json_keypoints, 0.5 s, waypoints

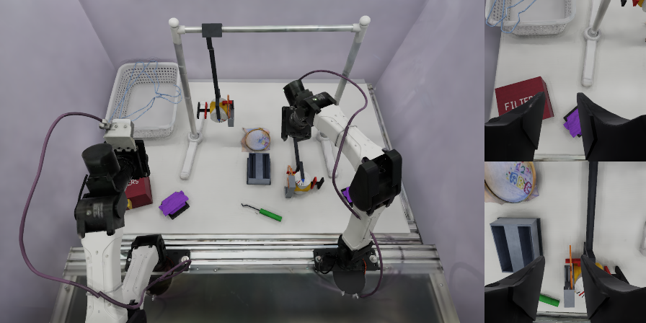R 376 -137 159, 42 4 -91, -1 -100 -5, 42. L 219 317 294, 90 1 -43, 1 -100 0, 39. Camera -177 35 956, 50 0 -87, 0 -100 0
{"right": {"points": [325.2, -142.7, 267.2, 376.3, -106.3, 160.3, 375.6, -168.5, 156.9]}, "left": {"points": [110.5, 315.3, 345.3, 219.4, 287.7, 293.9, 218.6, 346.4, 294.1]}}

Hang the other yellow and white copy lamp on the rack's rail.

{"right": {"points": [346.3, -194.4, 234.0, 360.5, -155.8, 117.1, 359.6, -217.9, 113.0]}, "left": {"points": [110.4, 315.3, 345.3, 219.3, 287.3, 294.0, 218.4, 346.8, 294.2]}}
